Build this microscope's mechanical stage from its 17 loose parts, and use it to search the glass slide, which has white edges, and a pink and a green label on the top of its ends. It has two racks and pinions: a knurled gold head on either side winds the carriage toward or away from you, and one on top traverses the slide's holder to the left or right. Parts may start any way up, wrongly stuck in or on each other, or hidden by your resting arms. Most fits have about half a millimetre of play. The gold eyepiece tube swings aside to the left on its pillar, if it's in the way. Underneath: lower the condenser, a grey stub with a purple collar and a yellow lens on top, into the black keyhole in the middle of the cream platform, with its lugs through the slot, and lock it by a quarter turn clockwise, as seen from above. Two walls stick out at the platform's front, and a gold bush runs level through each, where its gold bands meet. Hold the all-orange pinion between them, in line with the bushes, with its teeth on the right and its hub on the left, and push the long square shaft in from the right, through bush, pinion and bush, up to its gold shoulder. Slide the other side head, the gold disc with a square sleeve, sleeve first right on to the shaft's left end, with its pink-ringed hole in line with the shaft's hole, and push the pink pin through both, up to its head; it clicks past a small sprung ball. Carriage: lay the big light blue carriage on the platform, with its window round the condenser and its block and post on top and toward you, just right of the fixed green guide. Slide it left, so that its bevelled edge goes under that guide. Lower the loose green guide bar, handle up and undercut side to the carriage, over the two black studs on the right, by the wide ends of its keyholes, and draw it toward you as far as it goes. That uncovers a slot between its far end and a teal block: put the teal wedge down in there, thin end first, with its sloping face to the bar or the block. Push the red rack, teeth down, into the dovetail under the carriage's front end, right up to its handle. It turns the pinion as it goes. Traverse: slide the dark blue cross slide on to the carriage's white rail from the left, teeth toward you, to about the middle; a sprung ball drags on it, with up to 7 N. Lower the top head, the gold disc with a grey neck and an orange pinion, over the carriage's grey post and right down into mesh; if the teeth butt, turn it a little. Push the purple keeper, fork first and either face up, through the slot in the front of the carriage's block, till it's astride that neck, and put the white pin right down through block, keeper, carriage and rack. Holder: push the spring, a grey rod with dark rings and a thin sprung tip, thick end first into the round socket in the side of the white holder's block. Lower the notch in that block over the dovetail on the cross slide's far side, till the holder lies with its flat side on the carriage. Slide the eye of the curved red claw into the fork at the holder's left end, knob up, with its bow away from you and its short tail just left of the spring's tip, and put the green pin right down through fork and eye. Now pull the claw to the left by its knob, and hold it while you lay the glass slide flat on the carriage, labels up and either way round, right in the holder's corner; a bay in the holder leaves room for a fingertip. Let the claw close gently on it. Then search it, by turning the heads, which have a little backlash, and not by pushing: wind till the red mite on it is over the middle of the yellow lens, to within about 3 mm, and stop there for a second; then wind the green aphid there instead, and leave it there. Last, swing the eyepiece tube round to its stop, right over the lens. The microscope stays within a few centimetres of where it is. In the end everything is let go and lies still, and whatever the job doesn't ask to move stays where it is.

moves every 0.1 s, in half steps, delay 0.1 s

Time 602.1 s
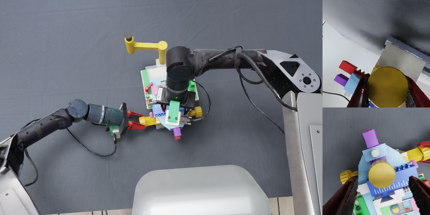C576 R511714301498597475401502516055 L486747300590543490486549586038

L504500496464502494500
L504500496464502494500
L504500496466502494500
L504500496466500494500
